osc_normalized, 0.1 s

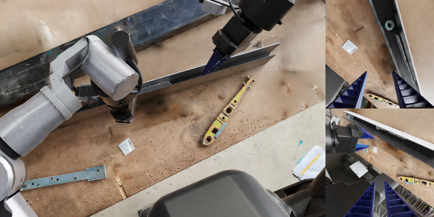R 347 -182 235, -18 68 -71, 18 -68 -71, 21. L 361 19 105, -9 -1 -100, 87 -48 -7, 54. Camera 189 -1 891, 17 -7 -98, -38 -92 0

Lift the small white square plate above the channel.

[0.000, 0.000, 0.000, 0.000, 0.000, 0.000, 0.61, -0.110, 0.071, -0.104, 0.000, -0.001, -0.239, -0.06]
